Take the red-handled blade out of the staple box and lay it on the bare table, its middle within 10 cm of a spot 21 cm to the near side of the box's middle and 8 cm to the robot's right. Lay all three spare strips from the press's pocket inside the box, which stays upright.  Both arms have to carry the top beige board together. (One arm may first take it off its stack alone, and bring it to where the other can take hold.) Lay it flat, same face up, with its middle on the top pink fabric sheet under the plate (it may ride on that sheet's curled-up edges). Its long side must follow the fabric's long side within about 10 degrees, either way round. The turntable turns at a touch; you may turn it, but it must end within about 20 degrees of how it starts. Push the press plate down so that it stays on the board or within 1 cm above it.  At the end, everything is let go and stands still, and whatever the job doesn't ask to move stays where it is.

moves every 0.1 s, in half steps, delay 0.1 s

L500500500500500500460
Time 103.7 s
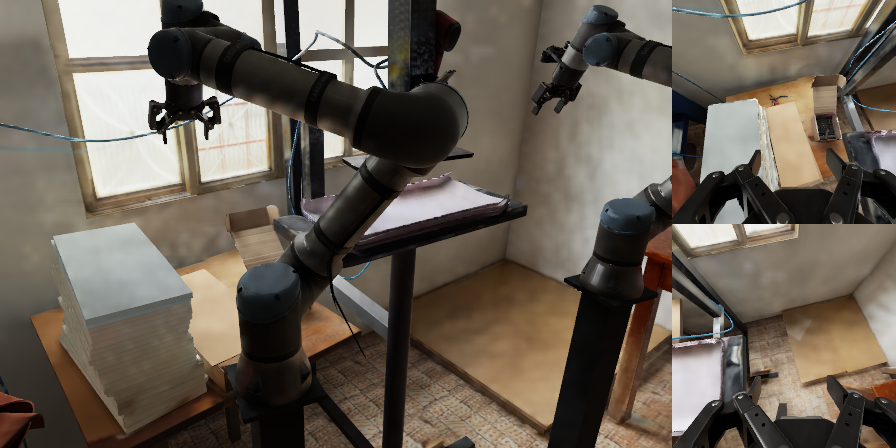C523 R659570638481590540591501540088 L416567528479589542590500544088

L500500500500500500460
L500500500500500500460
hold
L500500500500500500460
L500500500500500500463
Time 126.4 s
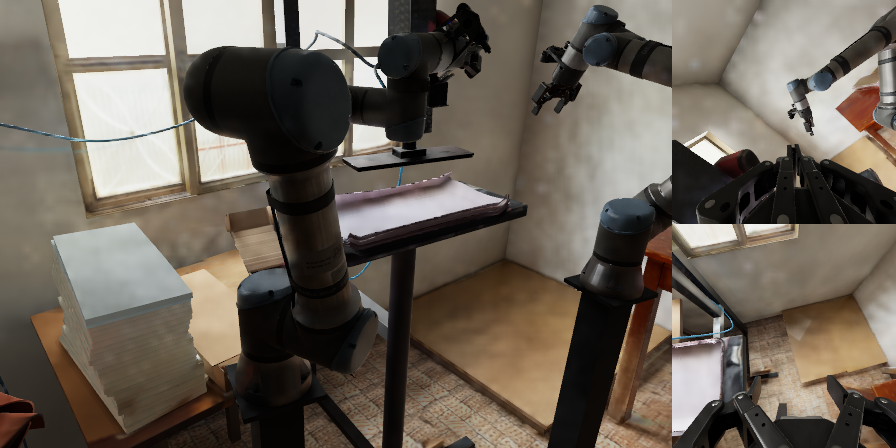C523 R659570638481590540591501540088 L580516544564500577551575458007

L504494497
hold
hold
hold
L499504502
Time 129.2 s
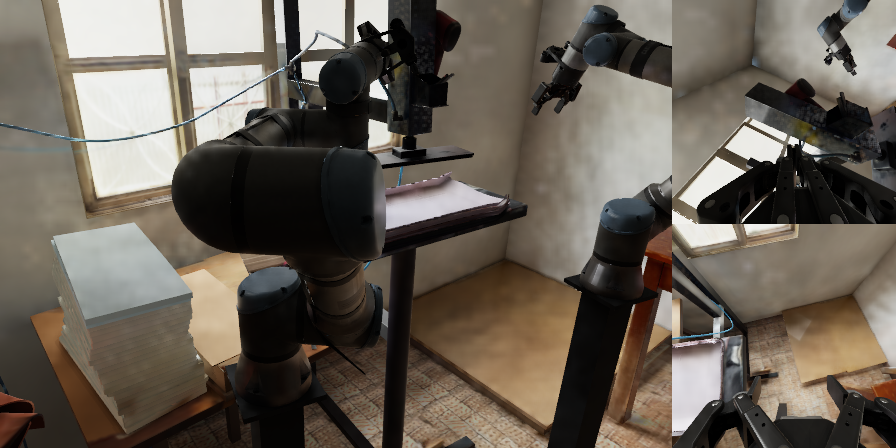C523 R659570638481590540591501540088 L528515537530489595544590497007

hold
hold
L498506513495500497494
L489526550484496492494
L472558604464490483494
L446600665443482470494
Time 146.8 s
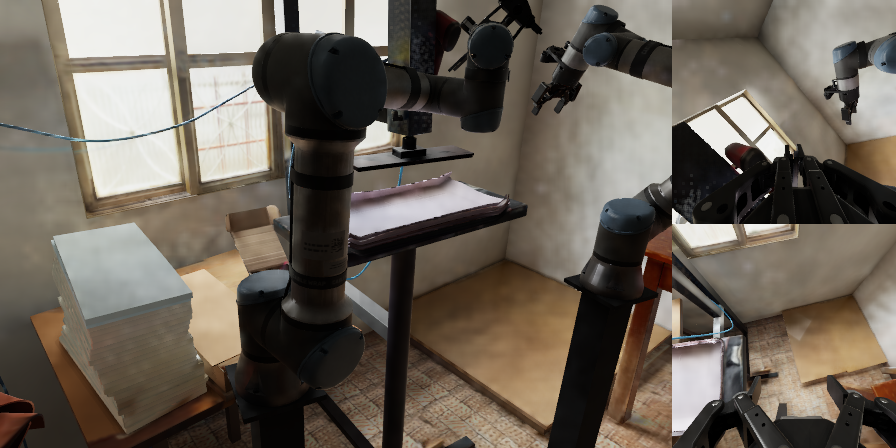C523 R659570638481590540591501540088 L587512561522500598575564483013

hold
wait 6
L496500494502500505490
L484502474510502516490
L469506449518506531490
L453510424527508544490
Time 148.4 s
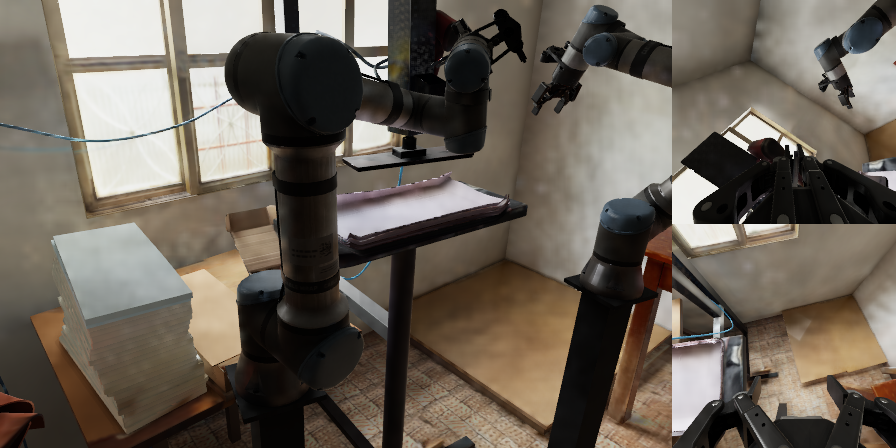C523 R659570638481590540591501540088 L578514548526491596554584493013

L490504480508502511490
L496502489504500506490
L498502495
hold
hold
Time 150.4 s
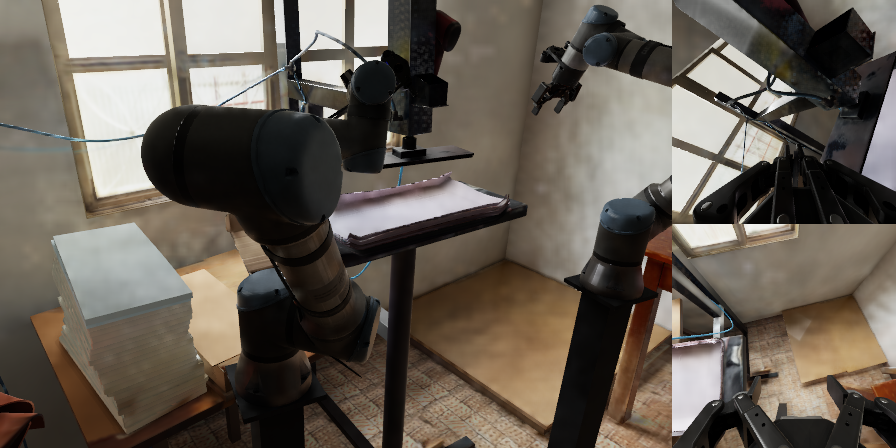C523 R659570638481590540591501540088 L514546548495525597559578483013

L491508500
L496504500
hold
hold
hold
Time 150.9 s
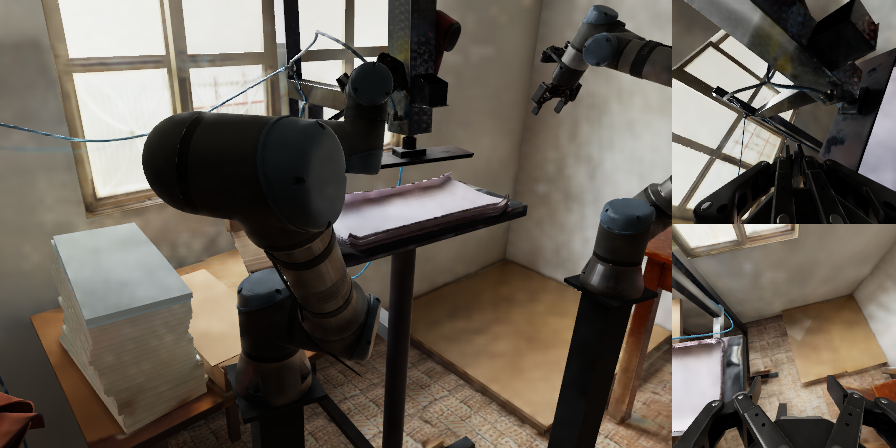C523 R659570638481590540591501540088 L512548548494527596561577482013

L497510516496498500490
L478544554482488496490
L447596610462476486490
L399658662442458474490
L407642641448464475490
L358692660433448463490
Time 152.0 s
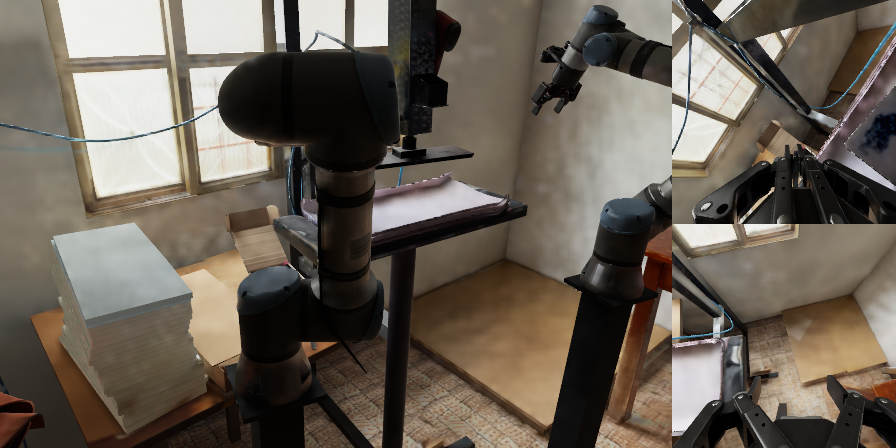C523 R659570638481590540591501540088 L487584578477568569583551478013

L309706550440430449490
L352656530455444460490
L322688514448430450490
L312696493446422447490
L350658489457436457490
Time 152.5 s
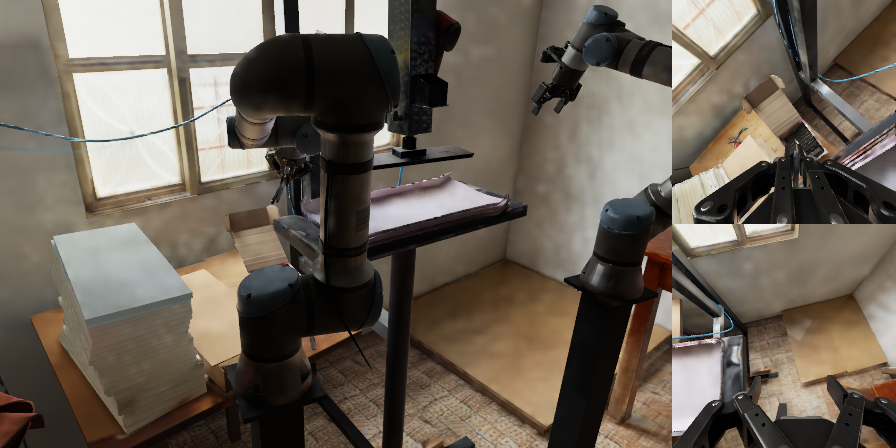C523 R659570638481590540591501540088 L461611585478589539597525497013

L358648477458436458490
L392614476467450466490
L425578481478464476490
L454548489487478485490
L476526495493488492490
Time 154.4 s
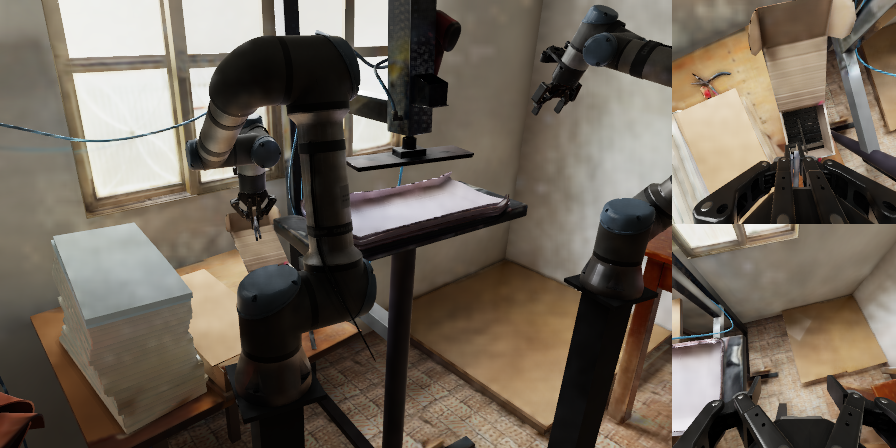C523 R659570638481590540591501540088 L442646588500600510594496533013

L557728566481460448490
L563732553478460449490
L566730543477460451490
L557696530480466459490
L540638517485476471490
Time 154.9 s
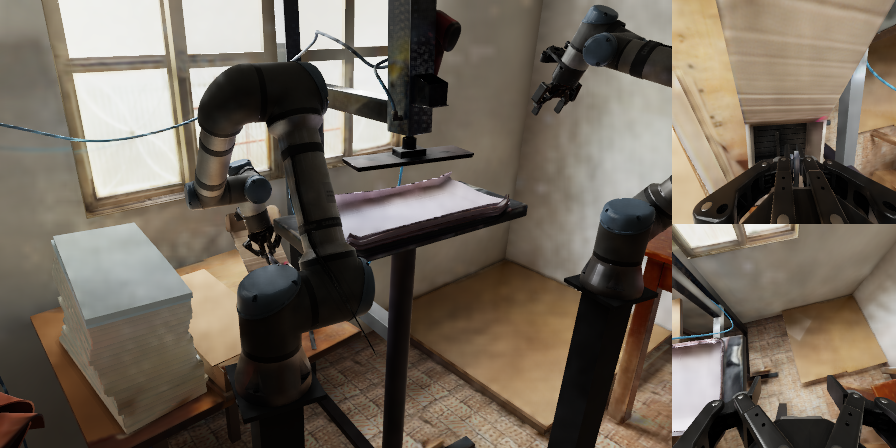C523 R659570638481590540591501540088 L451681598526597502582477552013

L525584508491484482490
L513544504495490491490
L506520501497494496490
L502510501
L500504500
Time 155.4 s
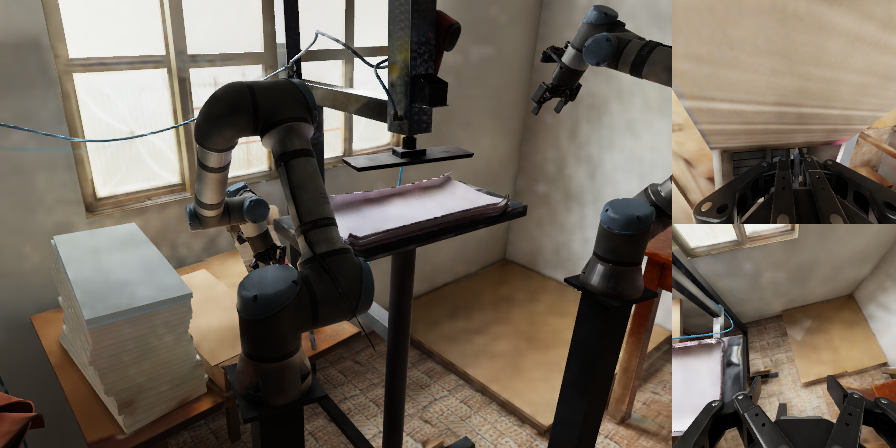C523 R659570638481590540591501540088 L455694599535594500575472560013

hold
hold
hold
L500498500500500500532
L500500500500502500532
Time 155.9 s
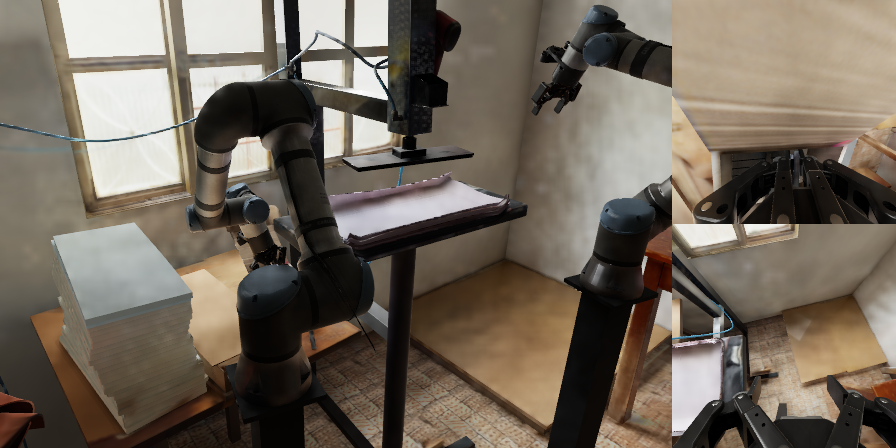C523 R659570638481590540591501540088 L455695599535594500574472561013

L500500500500502500532
L500500500500502500532
L501500498500500500522
L501500498500500500508
hold
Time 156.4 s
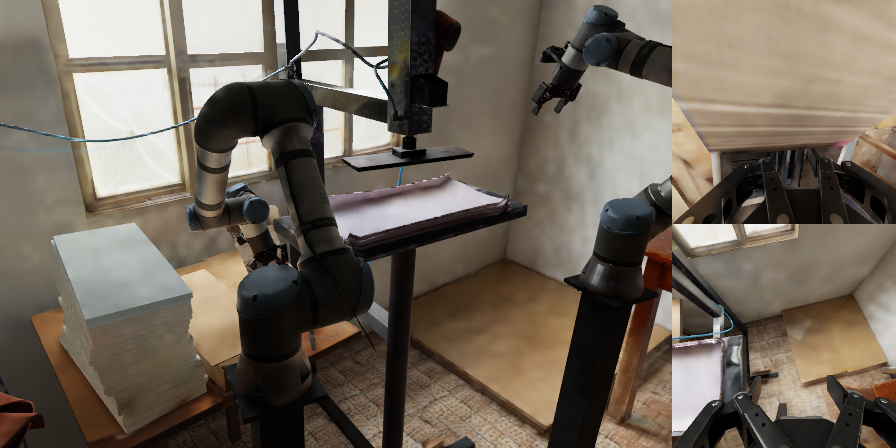C523 R659570638481590540591501540088 L455695600535594500575472560045

hold
L495482497503502504500
L478436494507512512500
L458368486514522527500
L439298470520536541500
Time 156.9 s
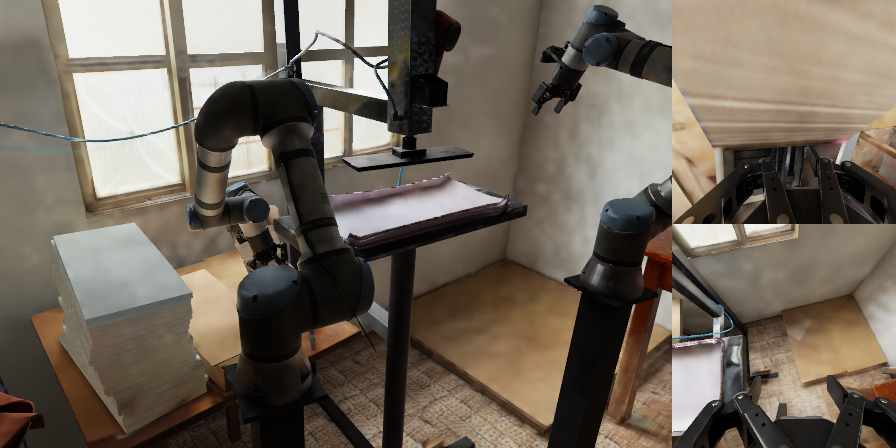C523 R659570638481590540591501540088 L454692599533594501576473559045

L427242449525544554500
L443284452520536545500
L445268435519538552500
L449272422517538553500
L454280416515536552500
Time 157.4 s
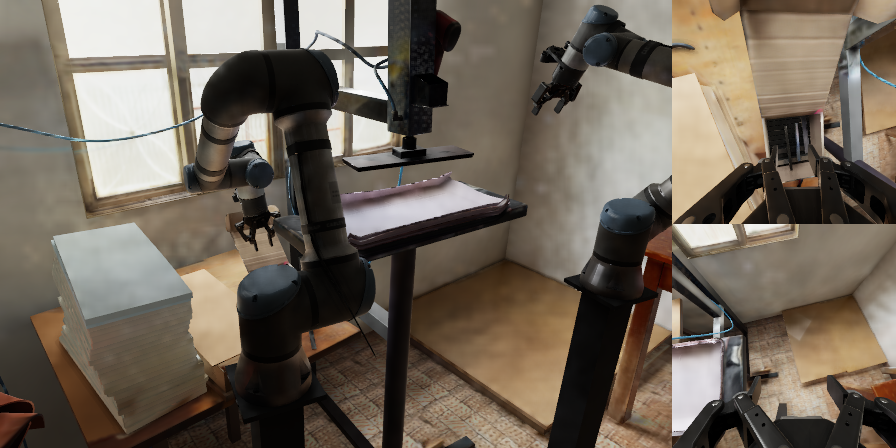C523 R659570638481590540591501540088 L444660593511599507590487541045

L464318423512530544500
L479374443507520530500
L489424463505512518500
L496460480502506510500
L498480490
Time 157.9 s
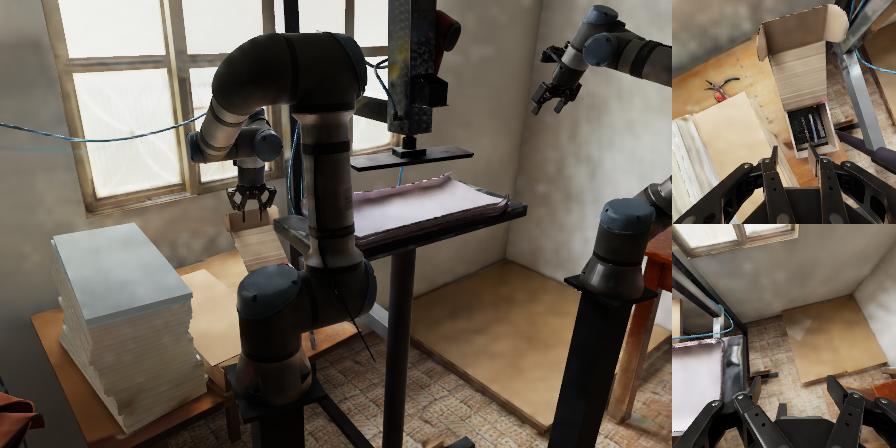C523 R659570638481590540591501540088 L439636583492599512596504528045

L500490496
L501496498
hold
hold
hold
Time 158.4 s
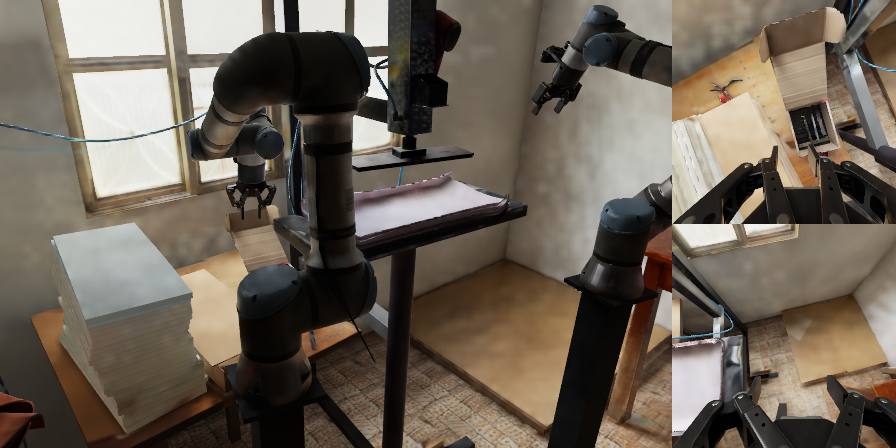C523 R659570638481590540591501540088 L439634582491599513596506527045

hold
L499502502500500500509
L499502502500500500509
L499502502500500500509
L499502502500500500509
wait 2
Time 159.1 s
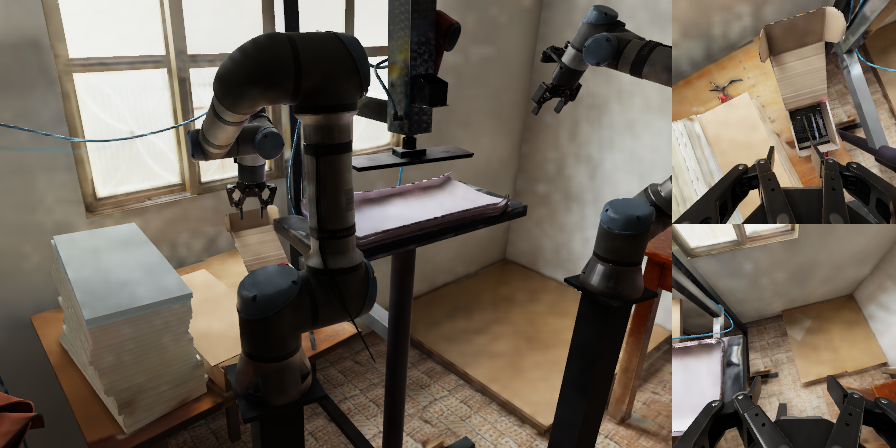C523 R659570638481590540591501540088 L439634582491599512596506527054

hold
L500506496499498497500
L503528486491488491500
L508562466480476486500
L513600442467458477500
L522634417453442473500
L532656393440428468500
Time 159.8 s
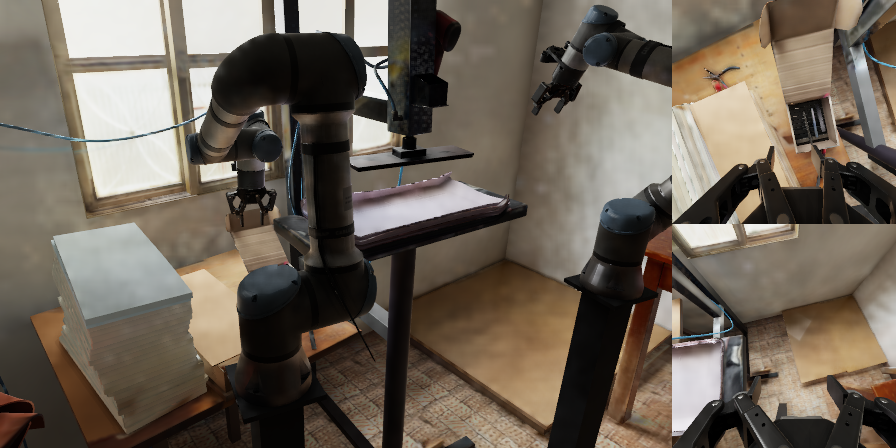C523 R659570638481590540591501540088 L440641579495600505594503535054

L543668370427416467500
L552668352417410469500
L563658339408406473500
L568640333403408480500
L572616335402414486500
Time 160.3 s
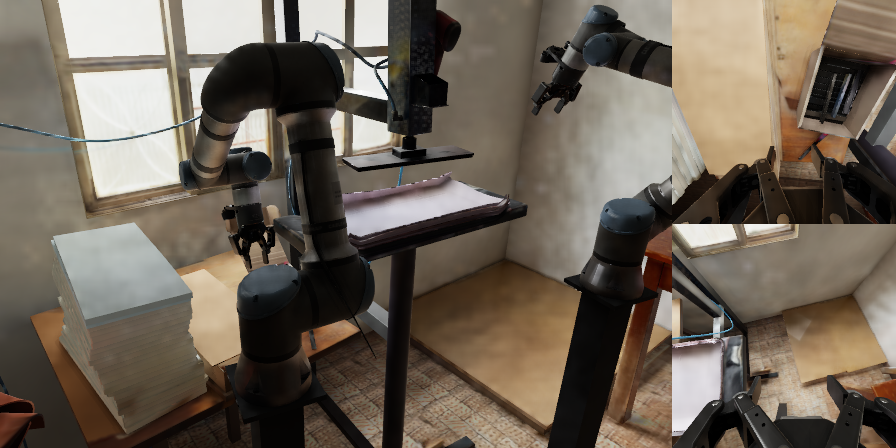C523 R659570638481590540591501540088 L447666560517594470572509569054

L571592345405422489500
L564568364413434496500
L554546388426446497500
L542530418445462500500
L528516447462476500500
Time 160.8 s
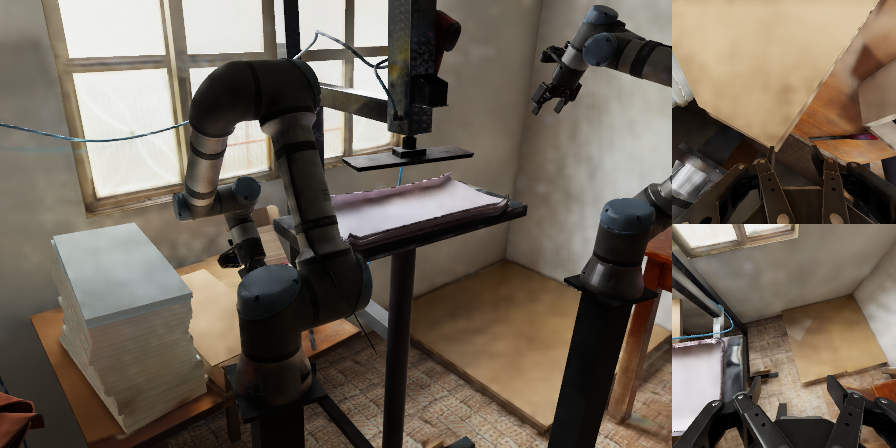C523 R659570638481590540591501540088 L456679538539571442543541580054

L515508469478486500500
L508504484489492499500
L503500493494496499500
L502500496
hold
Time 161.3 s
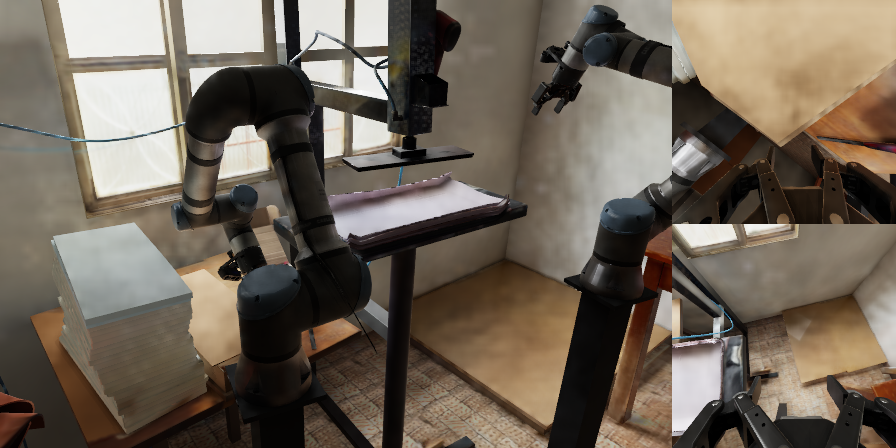C523 R659570638481590540591501540088 L459681533544564437537551578054

hold
hold
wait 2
L496516498
L492544494
L490560493
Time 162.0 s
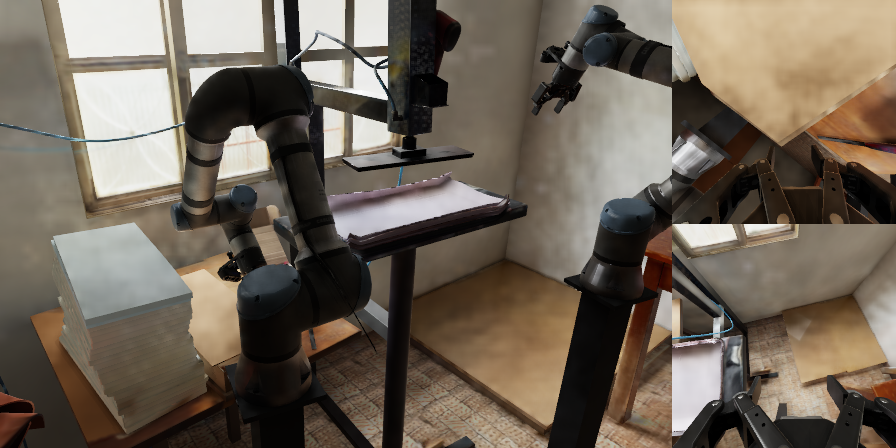C523 R659570638481590540591501540088 L459681533545563437537552577054

L491554491
L495538493
L498522495
L500512496
L499506497
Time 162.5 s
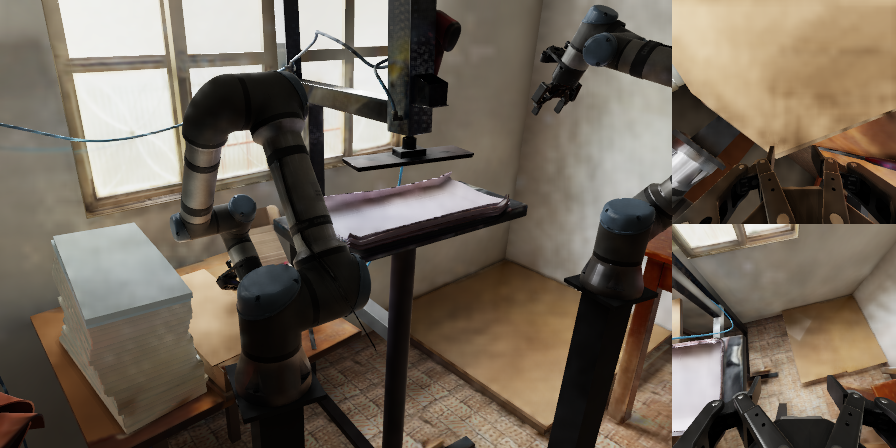C523 R659570638481590540591501540088 L458688532545563437536552577054

L501504498
hold
hold
L500502500
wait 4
L500502500
hold
hold
hold
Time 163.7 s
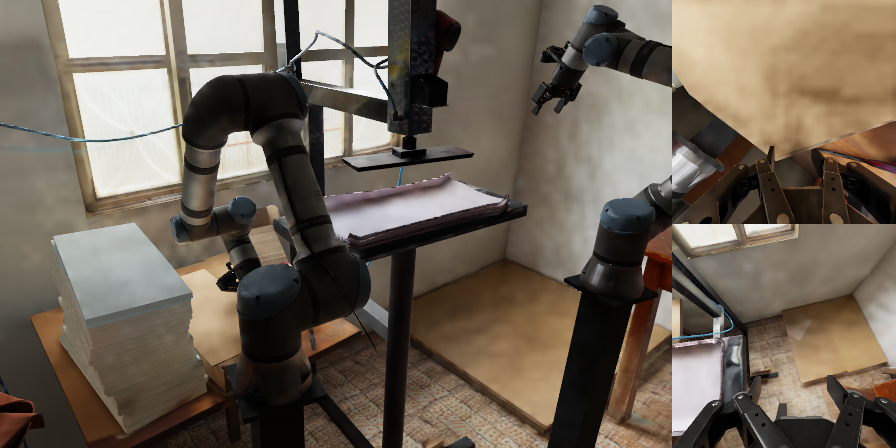C523 R659570638481590540591501540088 L458689532544563437537552577054

hold
hold
L500502500
hold
hold
hold
hold
hold
L500502500
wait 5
L500498500
L500496500
L500498500
hold
L504498502
L506500501500502500500
L510500503
L512500503502504501500
L514500503
L514500503502506501500
L516498503
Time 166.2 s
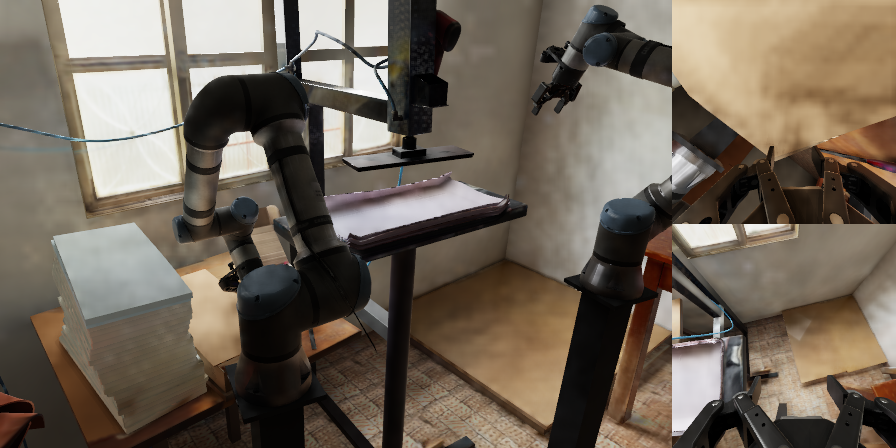C523 R659570638481590540591501540088 L459689532543563436538552577055

L516498503
L500500500500500500500
hold
hold
hold
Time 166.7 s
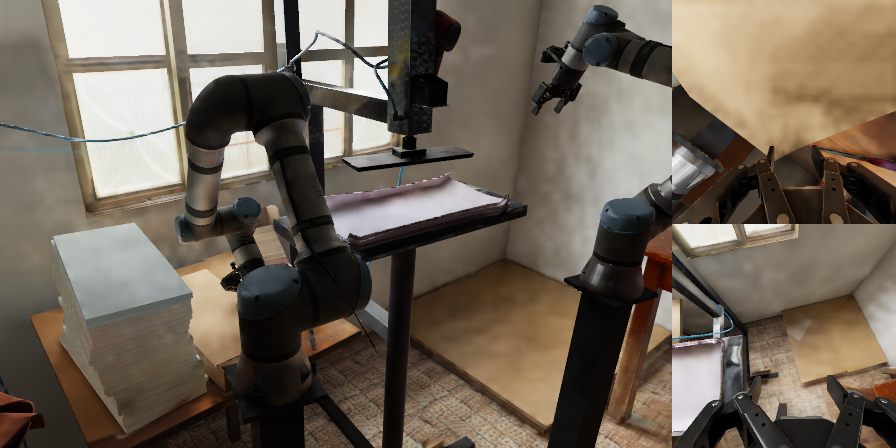C523 R659570638481590540591501540088 L460689532543564436538552577054

hold
L498494499
L500486500
L500480500
L502480501
L500484500
L500490500
L500494500
L500496500
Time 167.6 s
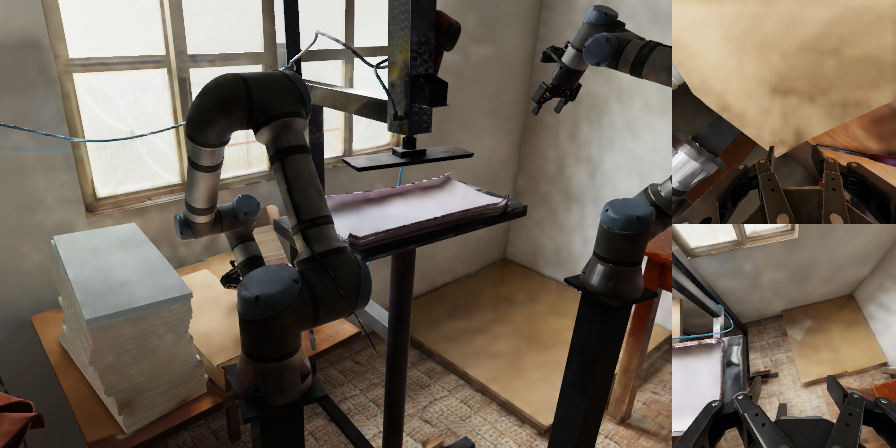C523 R659570638481590540591501540088 L460687532543563436538552577054

L500496500
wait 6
L496504500
L490508497500496500500
L488510497
L488510497
L493510497
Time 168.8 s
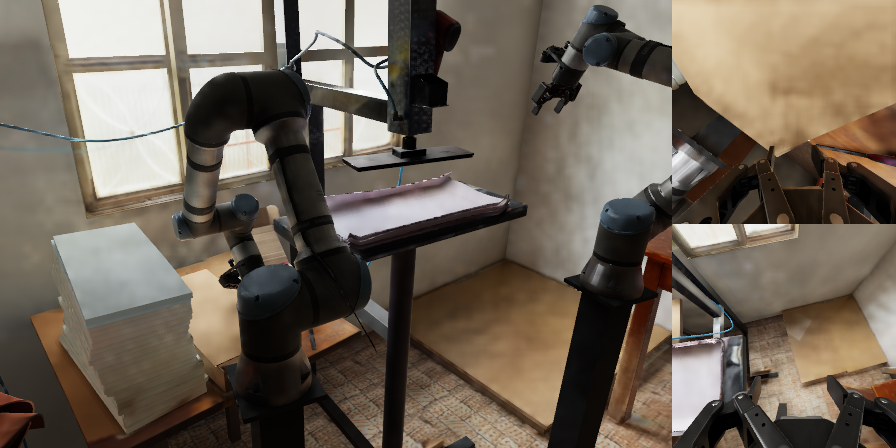C523 R659570638481590540591501540088 L459687532543564436537552577054

L496506498
L499504497
L499504497
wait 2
L500504500
L500506500
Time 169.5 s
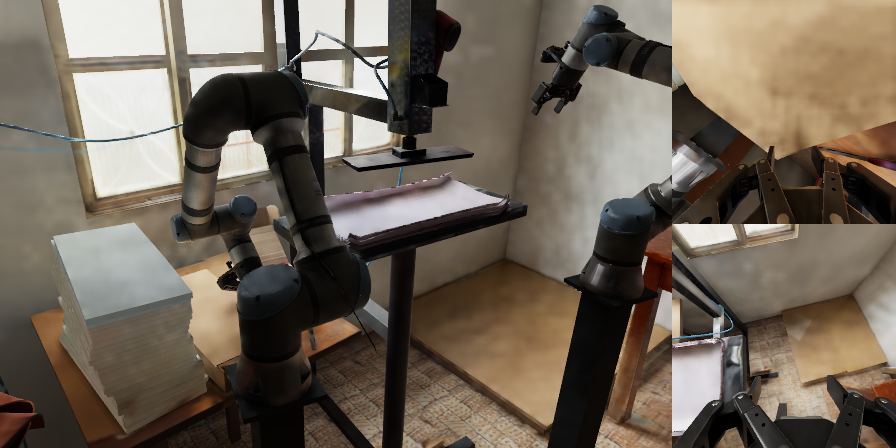C523 R659570638481590540591501540088 L458688532544564437537552577054

L500506500
L500506500
L504504502
L505502503
L510502503500502500500
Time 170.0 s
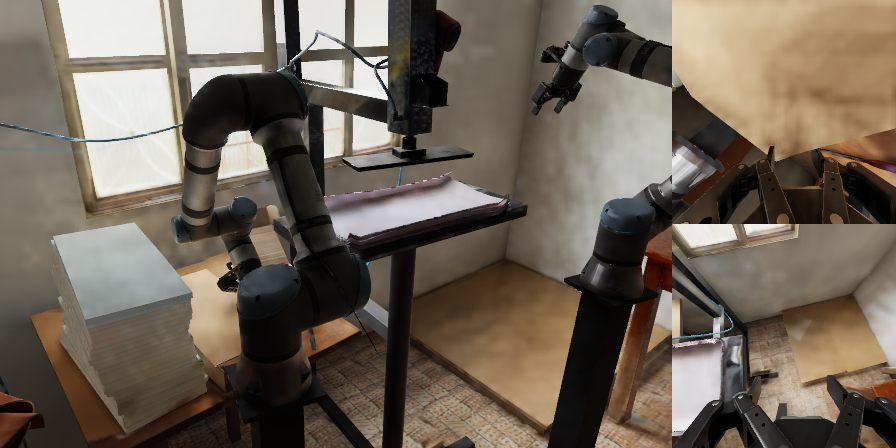C523 R659570638481590540591501540088 L458689531544564437537552577054

L513500502
L514500503500504500500
L516500503
L516498503500506500500
L516498503
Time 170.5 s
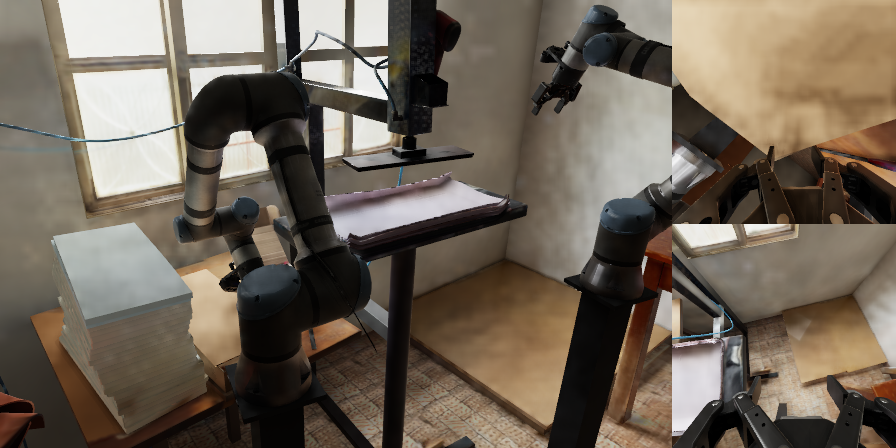C523 R659570638481590540591501540088 L460689532543563436538552577054

L514498503
L514498503500506500500
L514498503
L514498503
L514498503500506500500
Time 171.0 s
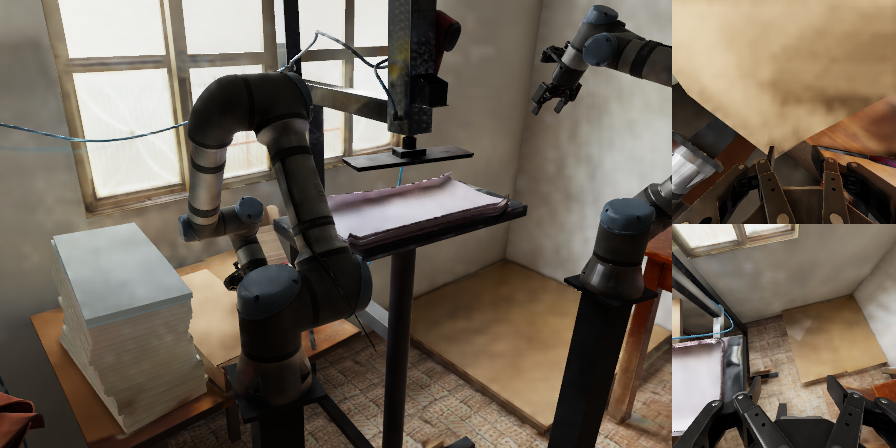C523 R659570638481590540591501540088 L462689532542563435540552576054

L514498503
L514498503
L514498503500506500500
L512498503
L512498503
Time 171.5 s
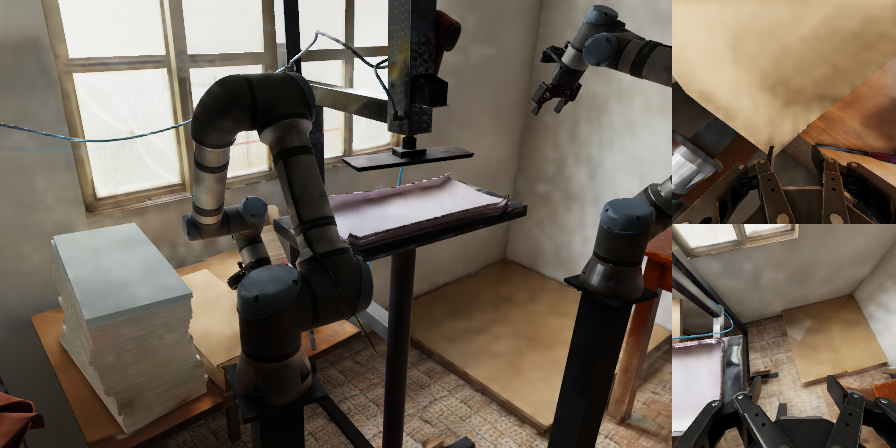C523 R659570638481590540591501540088 L464689532540563434542552575054

L510500503
L510500503
L508500502
L505498503
L504494502
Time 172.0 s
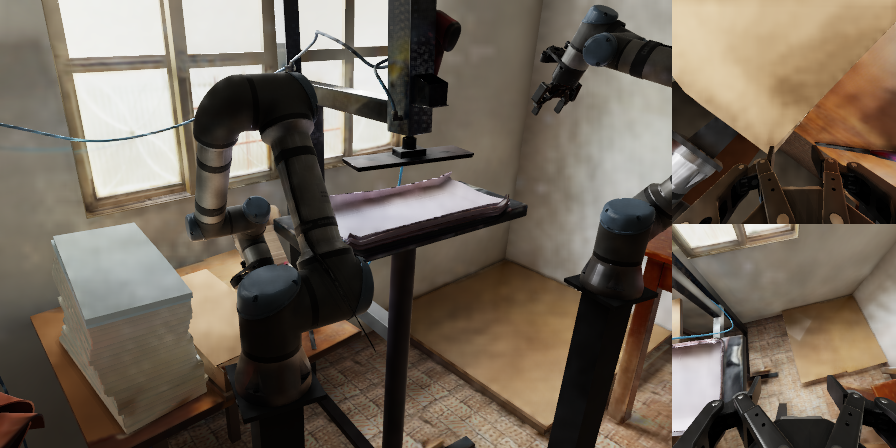C523 R659570638481590540591501540088 L465689532539563433543552574054

L504490502
L502484501
L502478501
L501482503
L501486503
L499490502
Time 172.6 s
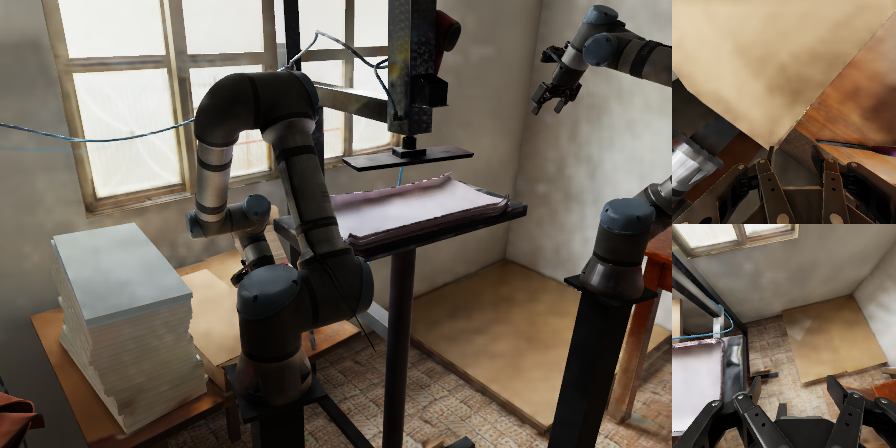C523 R659570638481590540591501540088 L465688532539563433543552574054

L499494502
L499496502
L499496502
hold
hold
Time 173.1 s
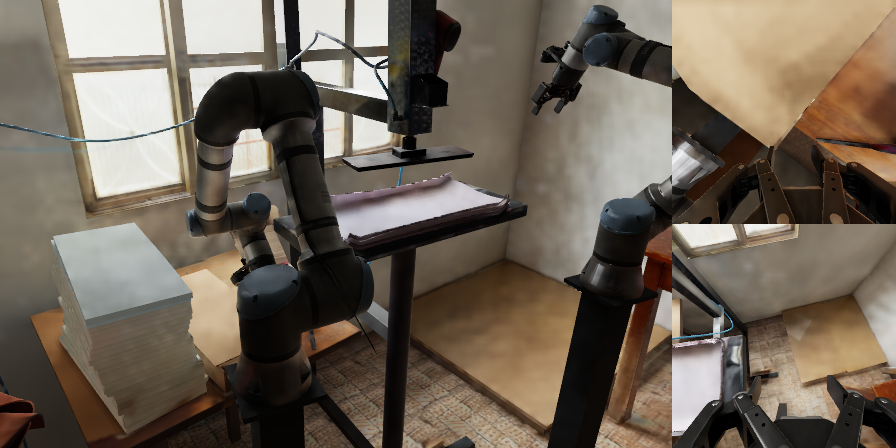C523 R659570638481590540591501540088 L465687532539563433543552574054

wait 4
L500506500
L500512500
L500514500
L501516498
L496512498
L490510497500498500500
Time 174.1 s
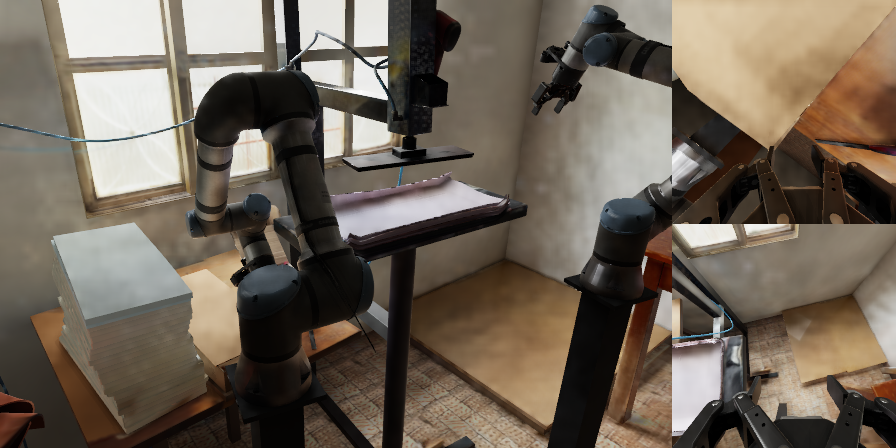C523 R659570638481590540591501540088 L465688533539564433543552574054

L487506498
L484504497500496500500
L482504496500494500500
L482502496
L484502497
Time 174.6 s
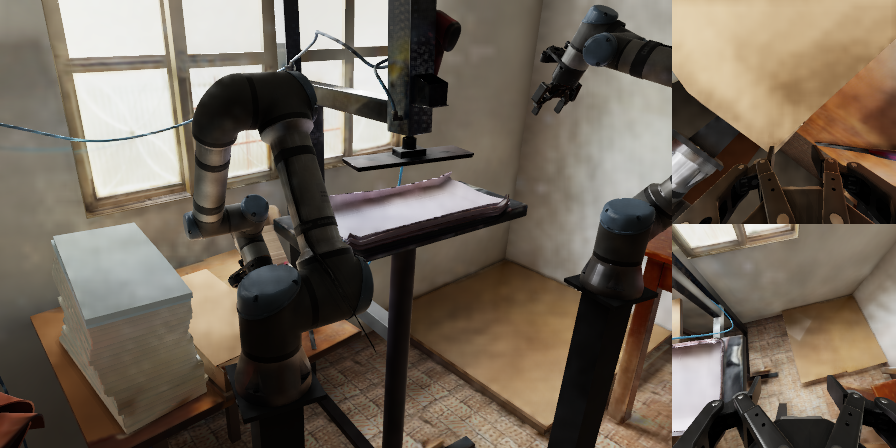C523 R659570638481590540591501540088 L464688533540564434541552575054

L487502496500494500500
L487502496
L488502497
L488502497
L490502497500496500500
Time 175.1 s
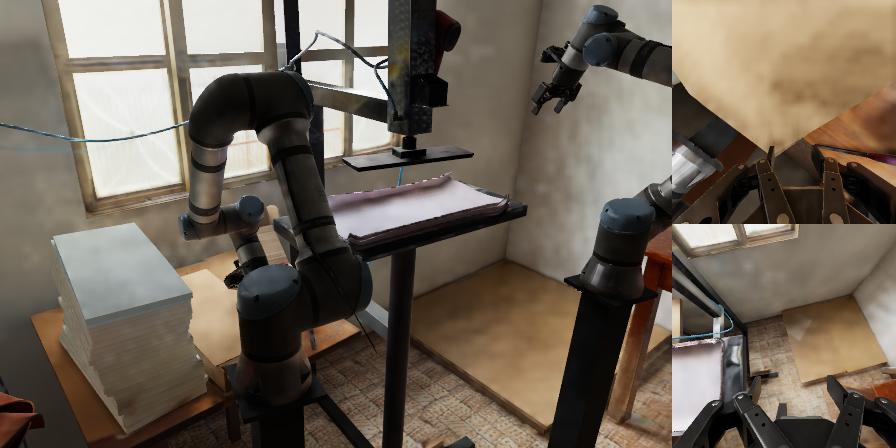C523 R659570638481590540591501540088 L462689532541564435539552576054

L490502497
L493502497
L493500497
L493500497498496499500
L493500497
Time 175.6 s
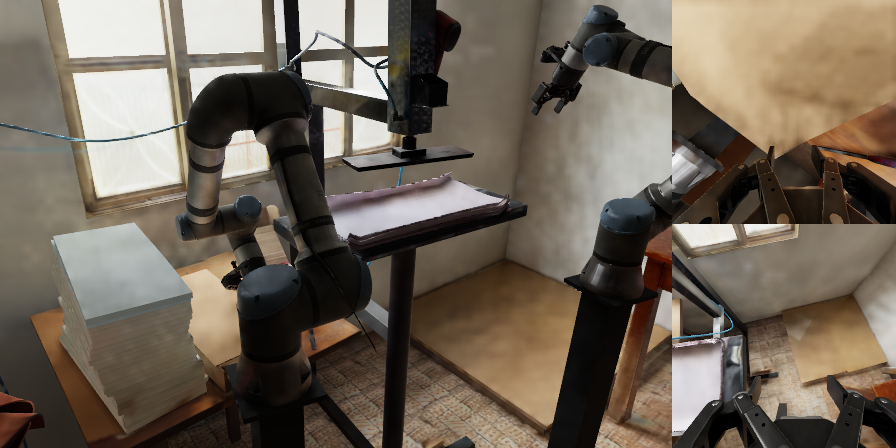C523 R659570638481590540591501540088 L460689532542564436538551577054

L491500496
L492502498
L492502498500496500500
L492502498
L493502497
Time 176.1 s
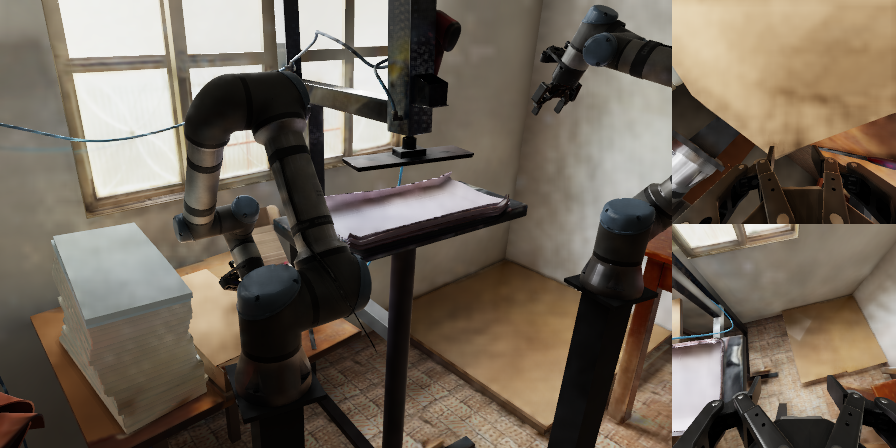C523 R659570638481590540591501540088 L459688532543564436537552577054

L495502497
L497502496
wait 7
L499502502
L499504502
L499504502
L502504501
L504504502
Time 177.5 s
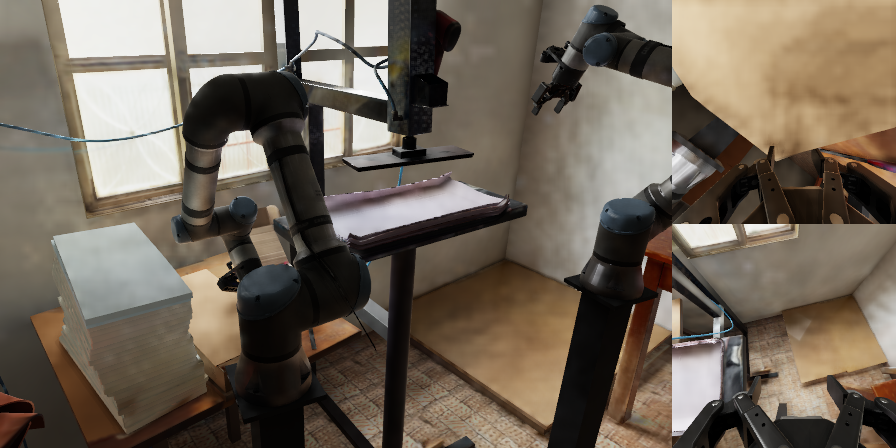C523 R659570638481590540591501540088 L458689531544564437536552577054

L505502503
L506502501
L508502502500502500500
L508502502
L509502500500504500500
L509500500
L509500500
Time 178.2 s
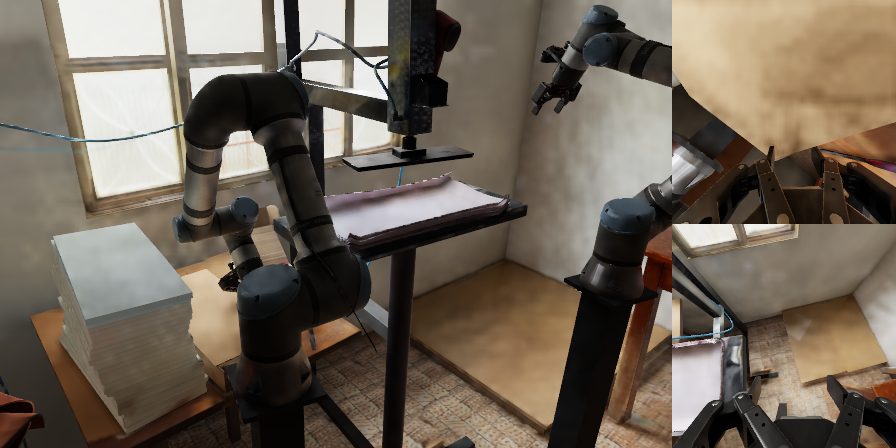C523 R659570638481590540591501540088 L459689532543564437537552577054

L509500500500504500500
L506500501
L506500501
hold
hold
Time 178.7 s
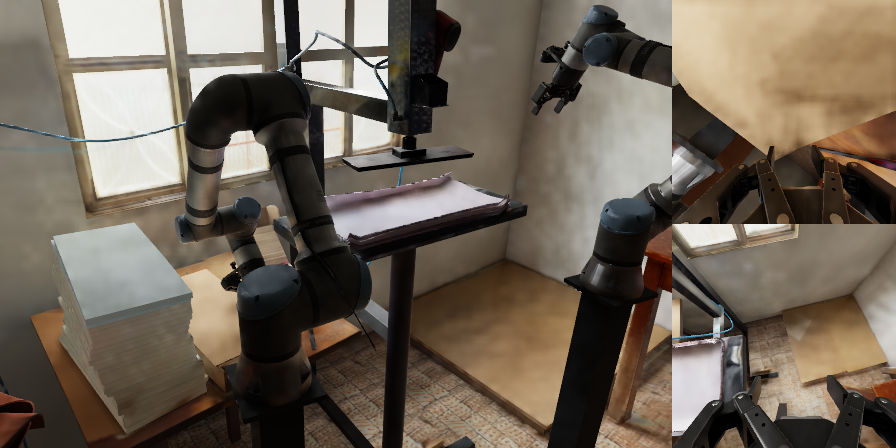C523 R659570638481590540591501540088 L460689532543564436538551577054

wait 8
L498502499
L500502500
L502500501
L504500500500502500500
L506500501
L508500502
L508500502
L508500502498502499500
L508500502
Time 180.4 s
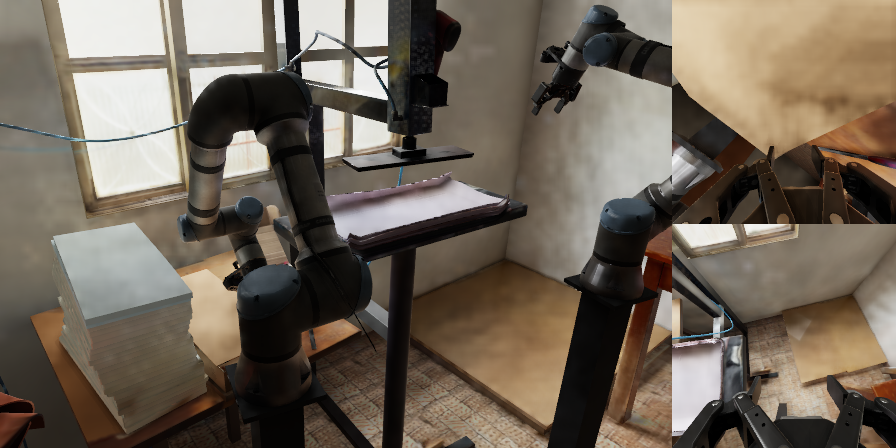C523 R659570638481590540591501540088 L461689532542564435539552576054

L508500502498504499500
L506502501
L504502500
hold
hold
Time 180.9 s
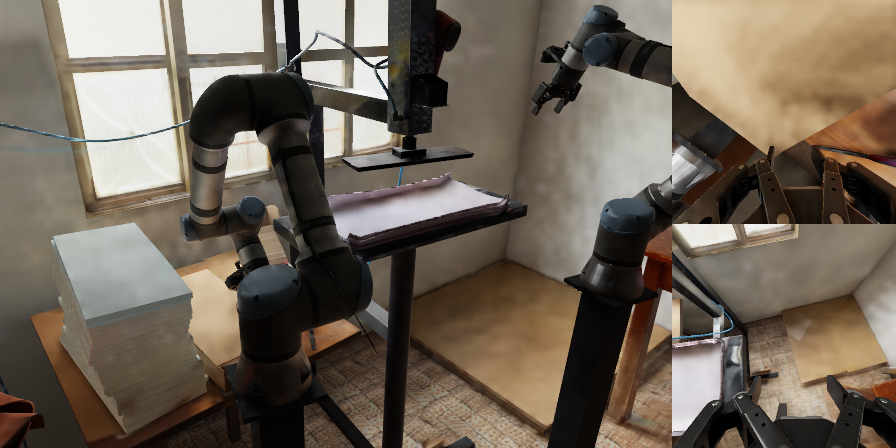C523 R659570638481590540591501540088 L462689532541564435540552575054

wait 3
L504500500
L506500501
L506500501
L509500500501502498500
L509500500
L509500500
L509500500500504500500
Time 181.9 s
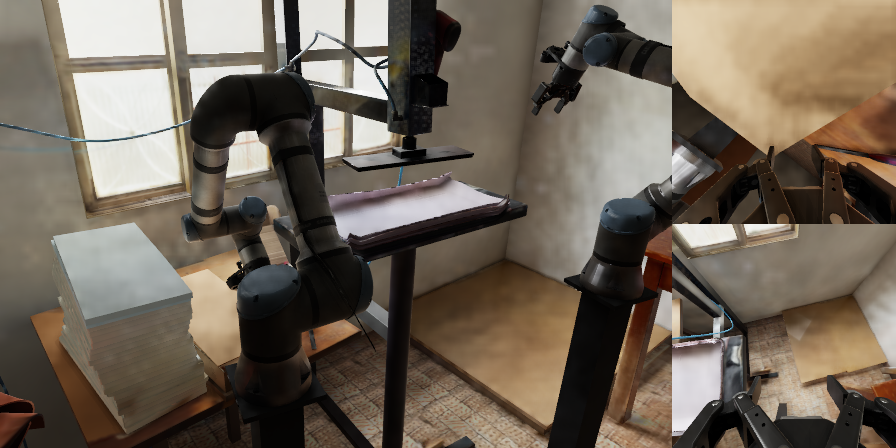C523 R659570638481590540591501540088 L463689532541563434541552575055

L509500500
L509500500
L509500500
L509500500
L509500500500502500500
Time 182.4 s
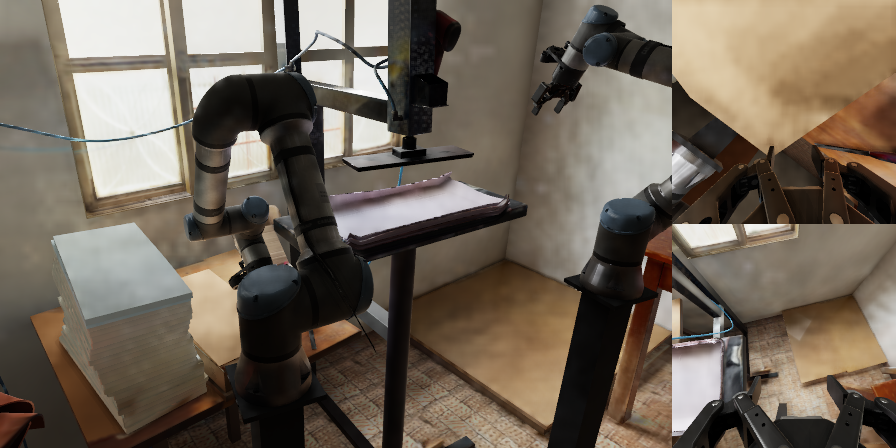C523 R659570638481590540591501540088 L464689532539563434542552575055

L511500501
L511500501500504500500
L510500503
L508500502
L504500500
